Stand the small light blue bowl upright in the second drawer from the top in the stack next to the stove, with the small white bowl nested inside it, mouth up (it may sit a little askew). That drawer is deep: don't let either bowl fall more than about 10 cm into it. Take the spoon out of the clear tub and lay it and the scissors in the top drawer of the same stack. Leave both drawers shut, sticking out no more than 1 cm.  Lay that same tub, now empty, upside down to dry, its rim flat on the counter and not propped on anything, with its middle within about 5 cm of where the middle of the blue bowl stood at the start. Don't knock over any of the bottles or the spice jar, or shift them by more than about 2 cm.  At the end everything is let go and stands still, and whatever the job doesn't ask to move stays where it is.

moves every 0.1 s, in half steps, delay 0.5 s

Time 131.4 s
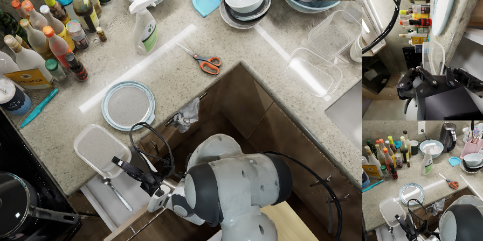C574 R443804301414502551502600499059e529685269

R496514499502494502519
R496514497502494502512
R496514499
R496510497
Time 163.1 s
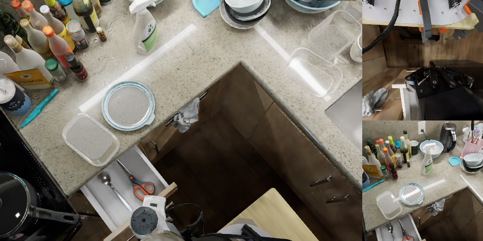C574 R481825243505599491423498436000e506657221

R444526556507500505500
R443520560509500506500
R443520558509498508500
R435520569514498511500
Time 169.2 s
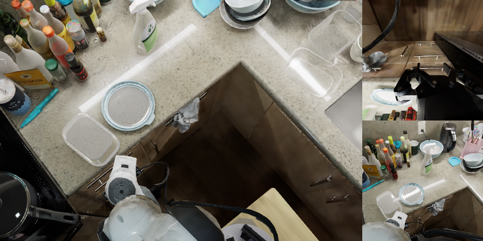C574 R449818286486597519422501437083e496664232

R538514453489500492500
R530508461491500494500
R518500473495500497500
R509494485
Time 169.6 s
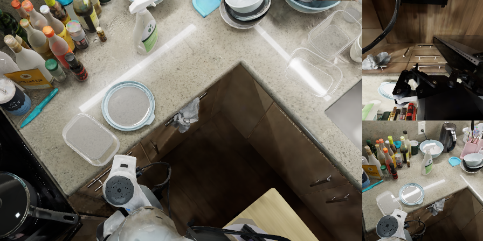C574 R452810283488598516423500436088e504658223

R501492496
R500496502
R499500504
R499502504
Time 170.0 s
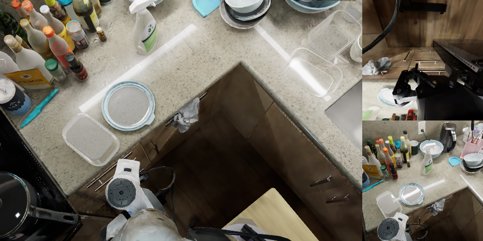C574 R456812278491599512423501436088e505657222

R499504504
R499504504
R500504502
R500504502
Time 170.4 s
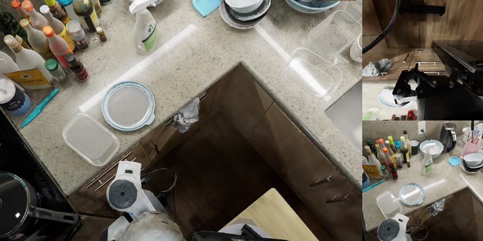C574 R457811276491599511423500437088e506656221

R500504502
R500504502
R500504502
R500504502
R499504504
R497504504
R497502504
R497500504
R495500505
R495500505
R497500504
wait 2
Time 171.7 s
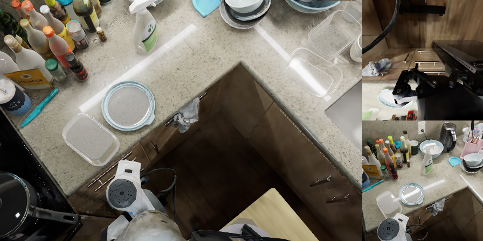C574 R456811276491599511423500436088e506657221

done
